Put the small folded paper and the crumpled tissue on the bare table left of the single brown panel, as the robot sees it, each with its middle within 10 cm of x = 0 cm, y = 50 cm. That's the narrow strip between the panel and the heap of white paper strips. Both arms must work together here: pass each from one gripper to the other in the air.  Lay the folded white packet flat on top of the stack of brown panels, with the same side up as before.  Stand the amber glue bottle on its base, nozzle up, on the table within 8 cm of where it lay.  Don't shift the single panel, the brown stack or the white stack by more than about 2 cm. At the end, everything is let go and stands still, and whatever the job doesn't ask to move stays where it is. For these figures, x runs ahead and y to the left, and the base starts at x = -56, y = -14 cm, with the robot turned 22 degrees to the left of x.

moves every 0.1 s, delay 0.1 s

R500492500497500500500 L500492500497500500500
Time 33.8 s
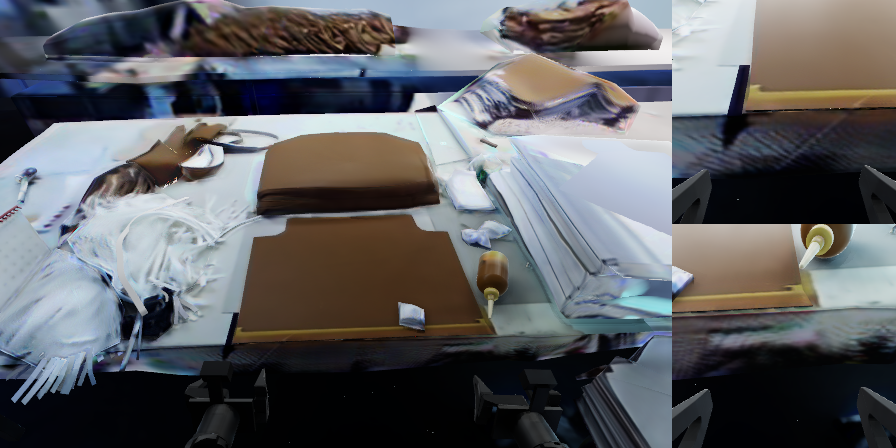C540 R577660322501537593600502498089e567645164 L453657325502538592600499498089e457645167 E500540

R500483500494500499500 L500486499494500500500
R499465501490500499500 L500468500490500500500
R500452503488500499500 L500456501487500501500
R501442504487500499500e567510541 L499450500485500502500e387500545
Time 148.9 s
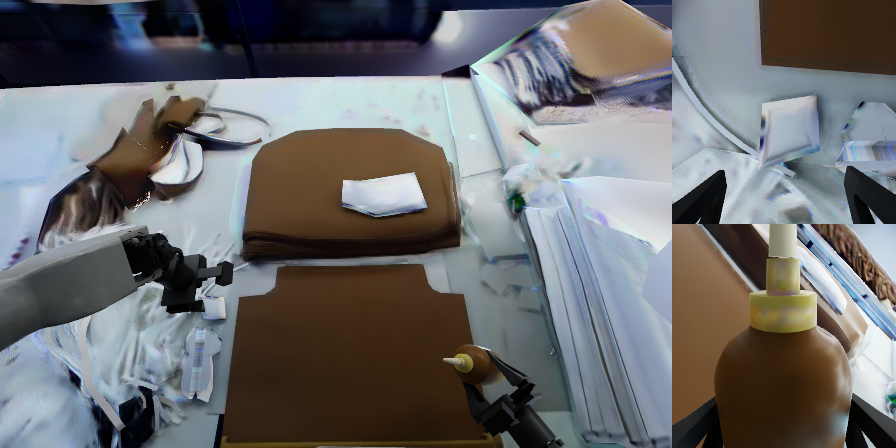C558 R566672277460521589568442545066e670590209 L427683315510599501510500400071e365576238 E500558

R501497501504513514490
R508496503506516516490e478530440
R517503496506519518490e472531424
R526507494506523522490e463534410
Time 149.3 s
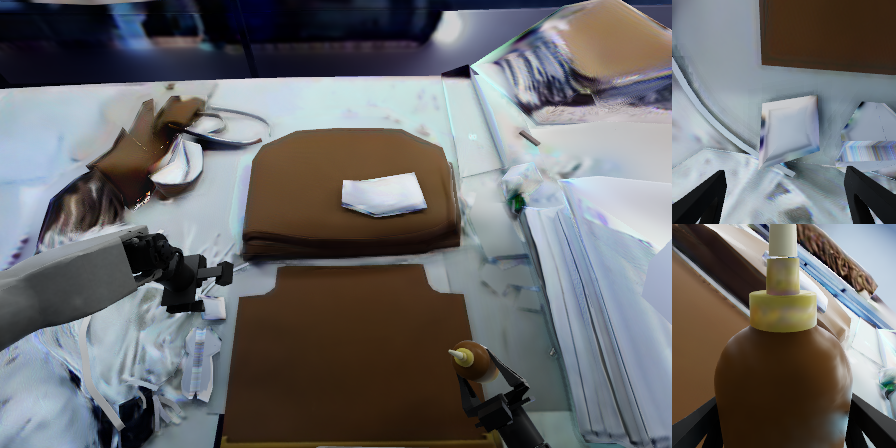C558 R566671280465514593577447536066e666597203 L427683315510599501510500400071e365576238 E500558

R538510495507526525490e455536397
R552513496509530527490e446536386
R564517494509534529490e439535382
R576521492509536531490e433534379
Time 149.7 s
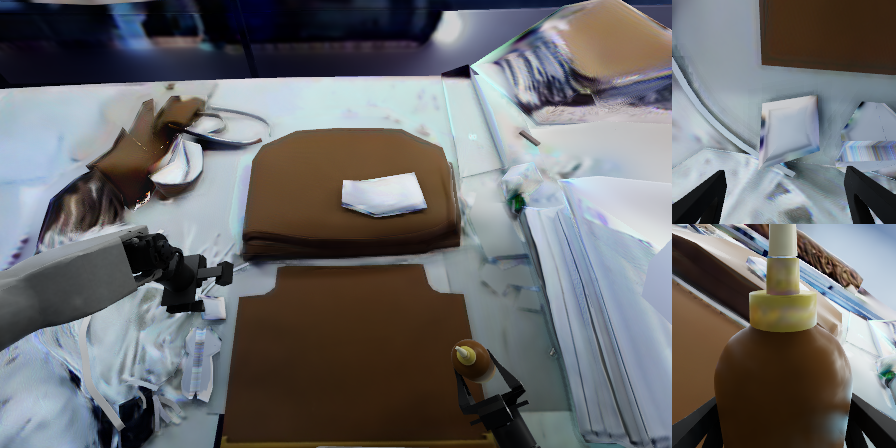C558 R567672281472507596586456528066e661603193 L427683315510599501510500400071e365576238 E500558

R573520490508533527490e434528384
R570519487507530522490e436522390
R577521485507531523490e433520394
R570519483506527519490e436515402
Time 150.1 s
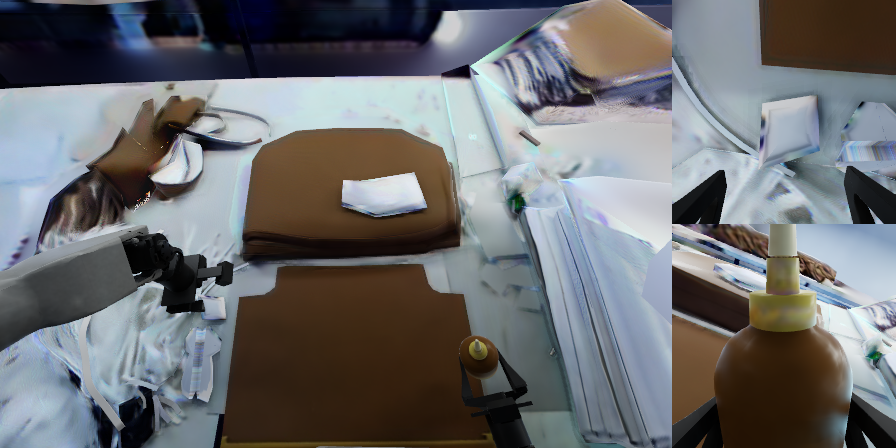C558 R573674283485499599594469514066e652609179 L427683315510599501510500400071e365576238 E500558

R572520482506527519490e435514410
R565518481505524516490e438511420
R559518481504522515490e441510431
R549515483503519513490e446509444
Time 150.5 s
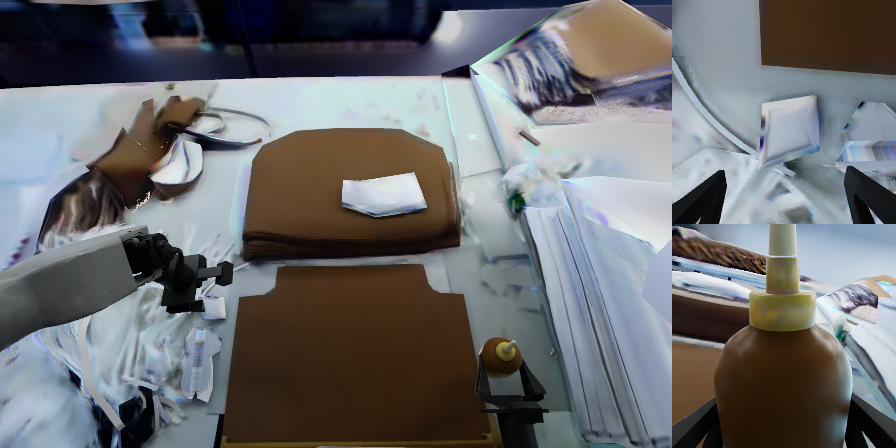C558 R587677282504493600598483494066e639614163 L427683315510599501510500400071e365576238 E500558

R537512486503515511490e452508457
R525508490502511508490e460507468
R513504494501507506490
R503499498501503503490
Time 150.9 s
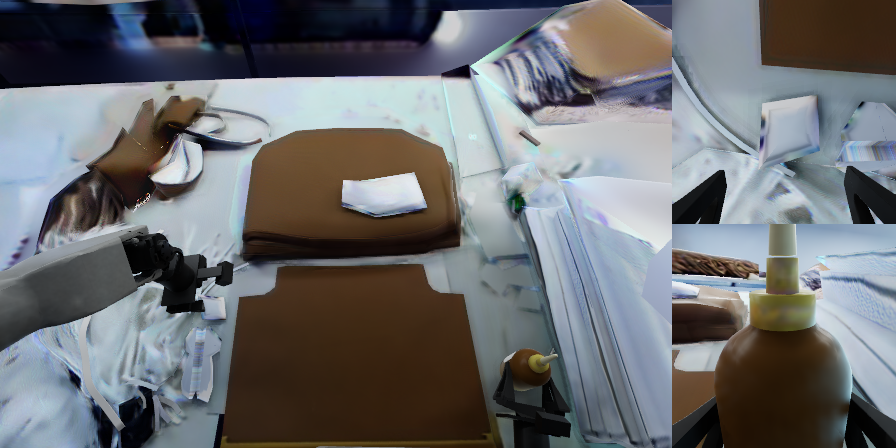C558 R598682277522493597597495478066e625617151 L427683315510599501510500400071e365576238 E500558

R504496503502502502490e480504489
R507496504503502502490e475506487
R508499501502505504490
R503502497501503504490
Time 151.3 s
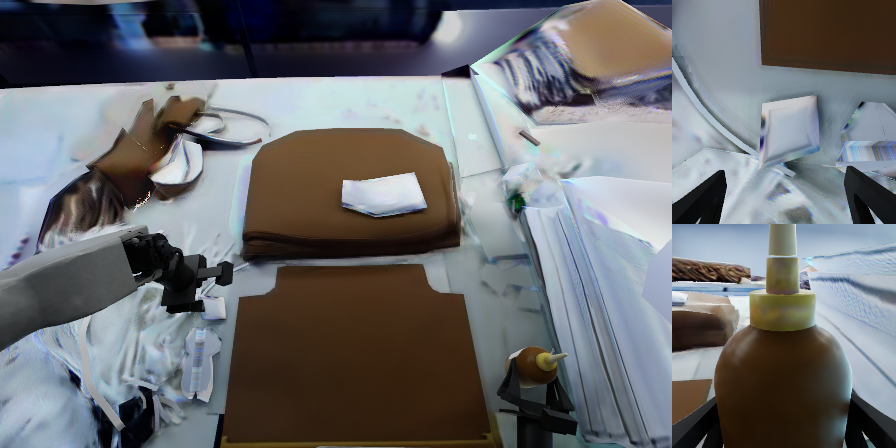C558 R600682279525491596597498474066e619618147 L427683315510599501510500400071e365576238 E500558

R502499499
R503495503e493501497
R502494503e493501497
R501495502
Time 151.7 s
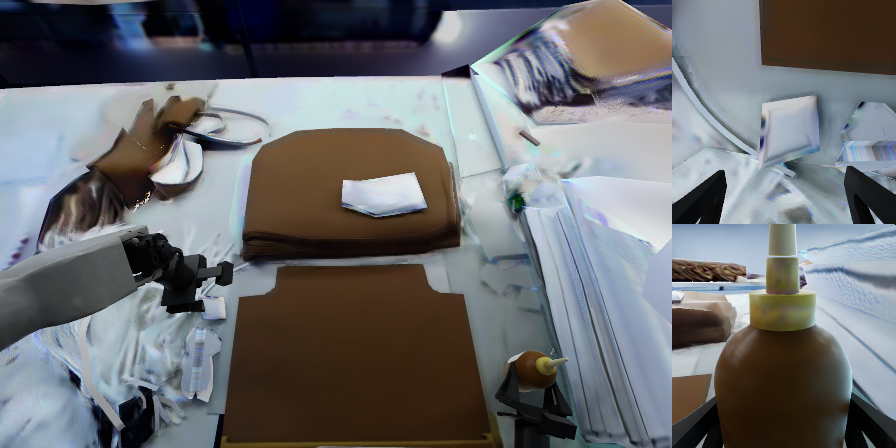C558 R601683278525492596597499474066e617619146 L427683315510599501510500400071e365576238 E500558

R499497500
R499496501
R500496502
R501496502
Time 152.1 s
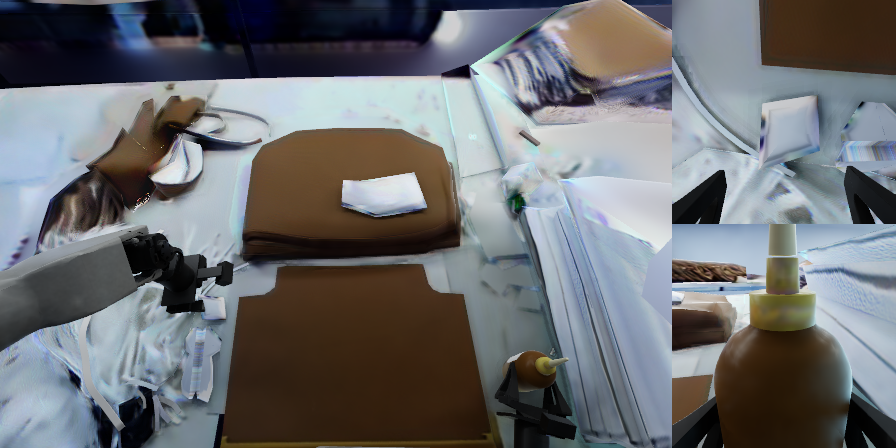C558 R600682278525492596597500475066e616619146 L427683315510599501510500400071e365576238 E500558

R501497501
R500498501
hold
R500502500
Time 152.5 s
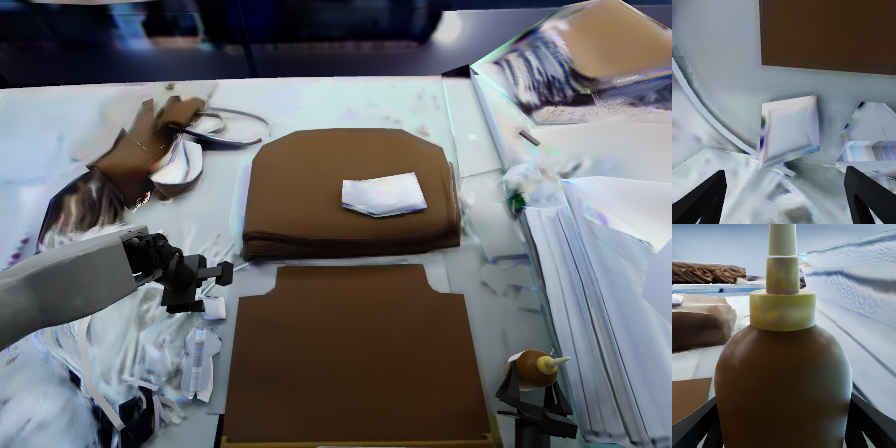C558 R600682278526491596597500474066e616619146 L427683315510599501510500400071e365576238 E500558

R500505500
R500506500
R500506501e487504497
R499505502e485505497
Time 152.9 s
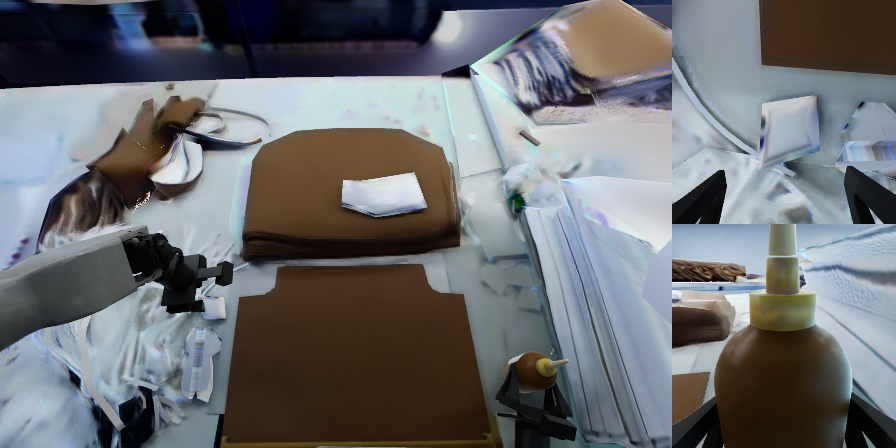C558 R601684278525492597597499475066e615620146 L427683315510599501510500400071e365576238 E500558

R500507500
R499508500
R500507501
R501506502
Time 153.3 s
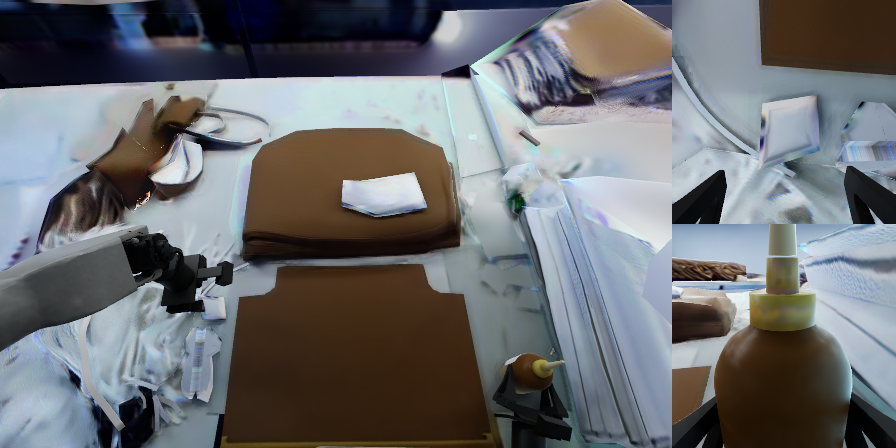C558 R600687277525492596597500475066e612621145 L427683315510599501510500400071e365576238 E500558

R500506502
R499506501
R499506501
R499506501e492504501
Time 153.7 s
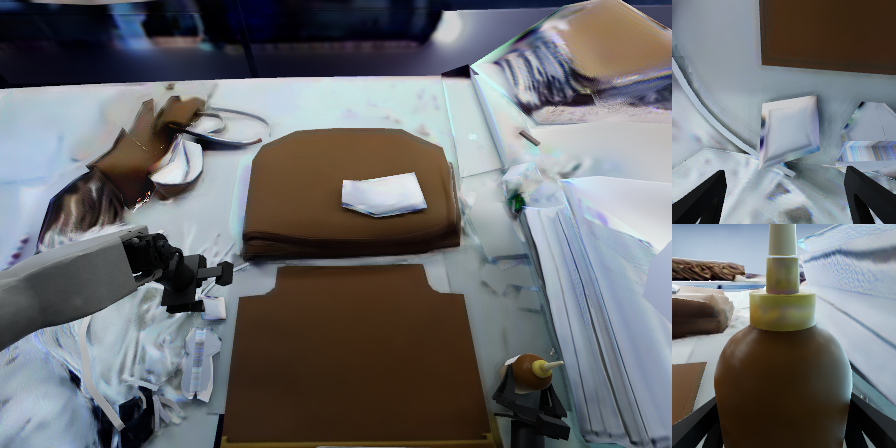C558 R601689278526491596597500474066e611623146 L427683315510599501510500400071e365576238 E500558

R499508502e491505501
R499509501
R500511500
R500500500500500500490
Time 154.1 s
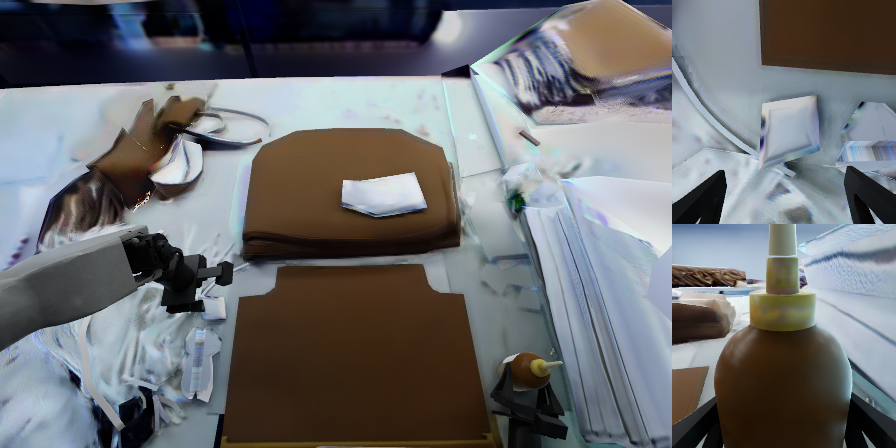C558 R600689279525488596597501475066e609624147 L427683315510599501510500400071e365576238 E500558

R500500500
R499502499
R500503500
R500503499499500500525
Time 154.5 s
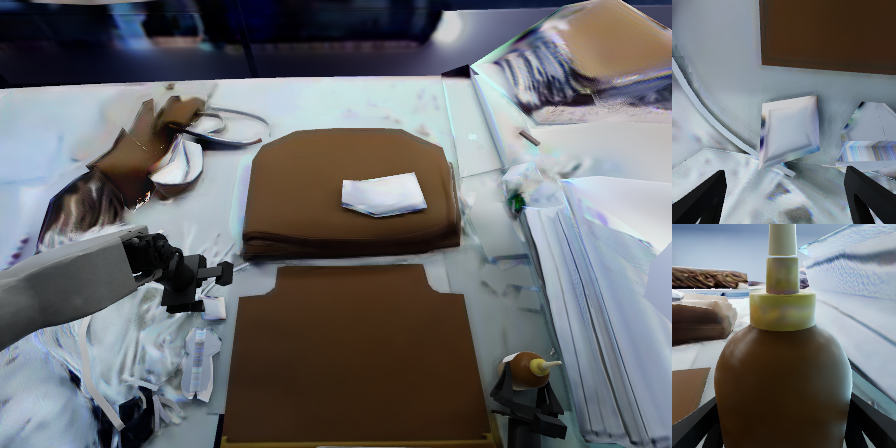C558 R600689279525488596597501475066e609624147 L427683315510599501510500400071e365576238 E500558

R500502499499500500525
R500503499499500500523
R500502499499500500506
R499501493
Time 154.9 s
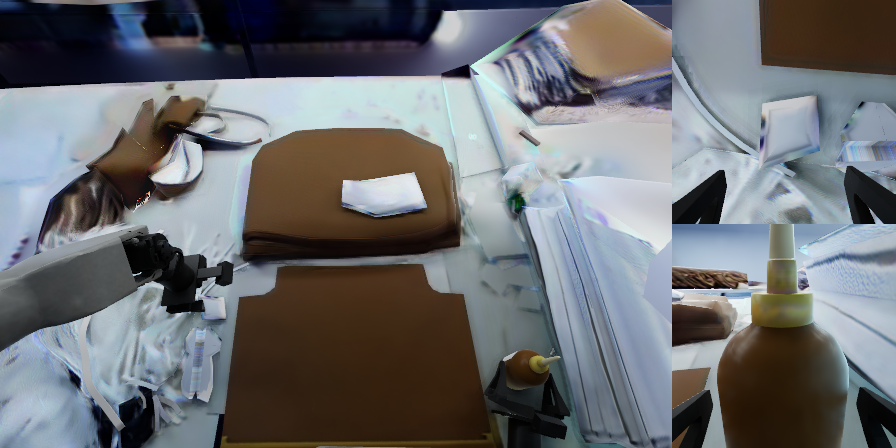C558 R600689279525488596597501475089e609624146 L427683315510599501510500400071e365576238 E500558

R497499487
R495492477
R492487470
R492478468
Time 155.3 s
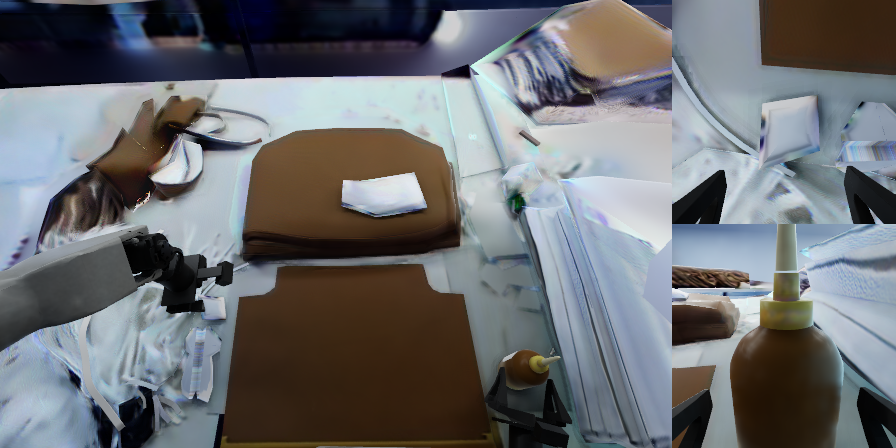C558 R598686273524488596597500476089e608620142 L427683315510599501510500400071e365576238 E500558

R493472468
R494460473
R495454477
R496455483
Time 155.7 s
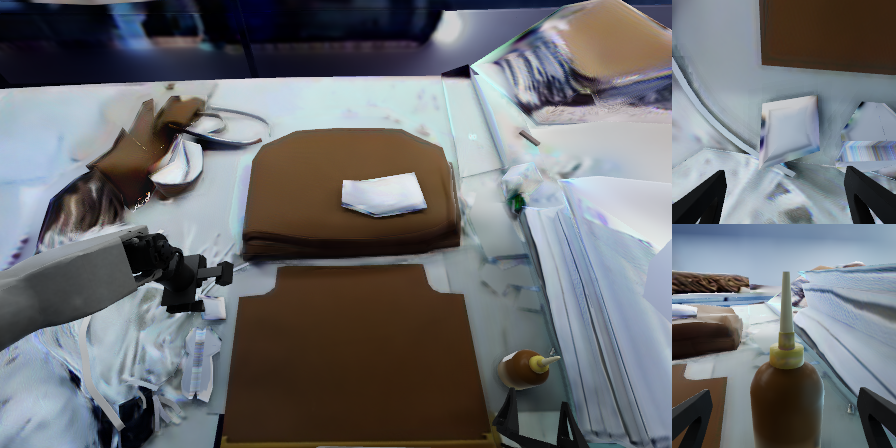C558 R596672263527488596596502473089e612609135 L427683316510599501510500400071e365576238 E500558

R497455489e583457530
R501462493e565465526
R500470495e545473519 L501498499
R499486496e526485511 L502498500
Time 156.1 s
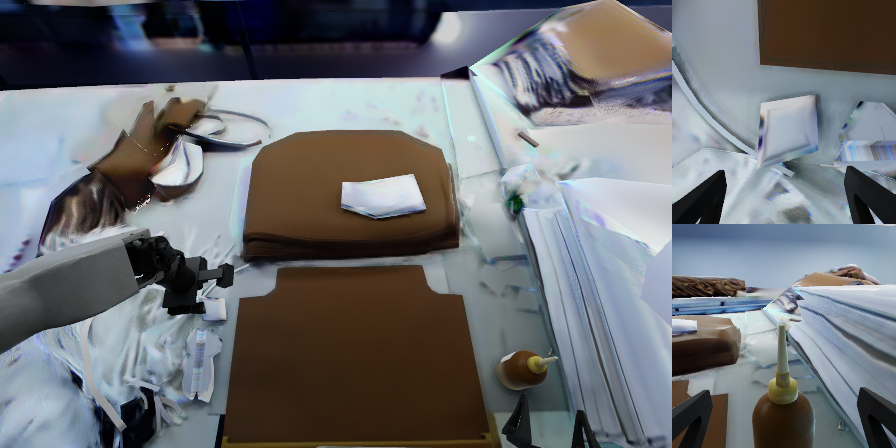C558 R592661260526487596597502474089e622601136 L423682313510599501510500401071e361575236 E500558

R499497497
hold
R500501498
hold
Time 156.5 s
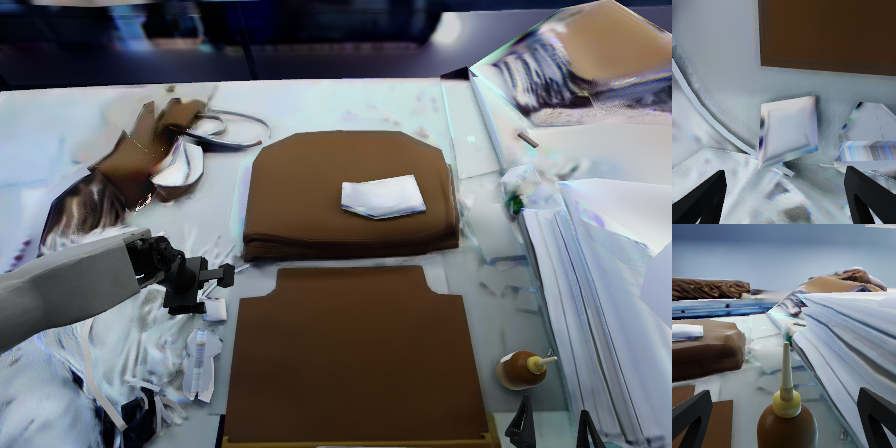C558 R591660259524487596597501476089e627599138 L423683313510599501510500400071e361575237 E500558

hold
hold
hold
hold
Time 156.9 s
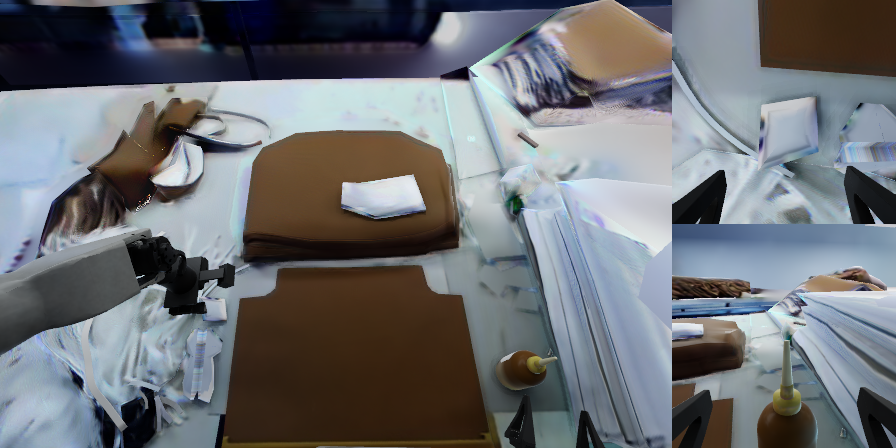C558 R591661259524488596597501476089e627599138 L423683313510599501510500400071e361575237 E500558

hold
hold
hold
hold
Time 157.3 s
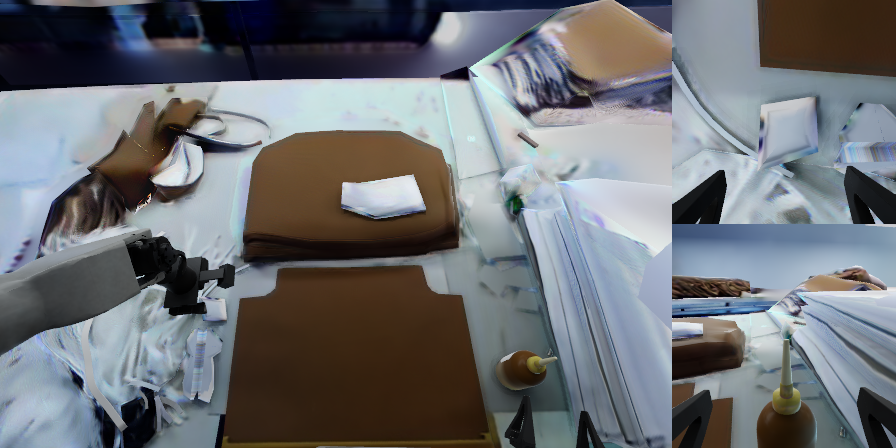C558 R591661259524488596597501476089e627598138 L423683313510599501510500400071e361576237 E500558

hold
hold
hold
hold
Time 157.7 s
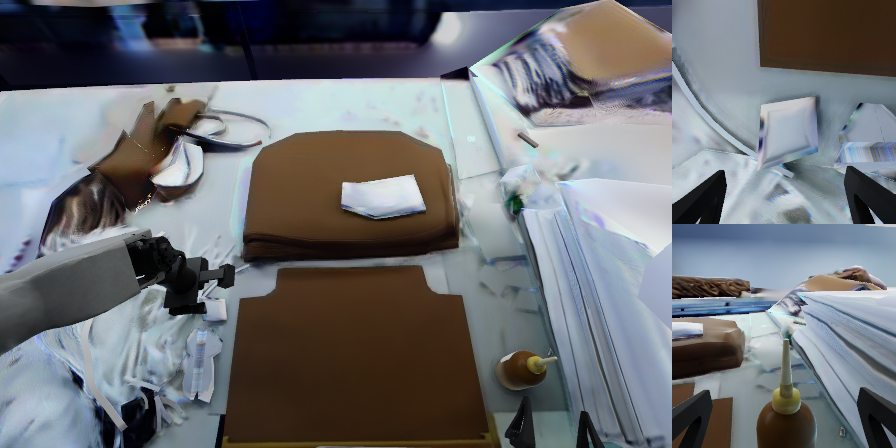C558 R591661259524488596597501476089e627598138 L423683313510599501510500400071e361576237 E500558

hold
hold
hold
hold
hold
hold
hold
L500498500
L499498500
done
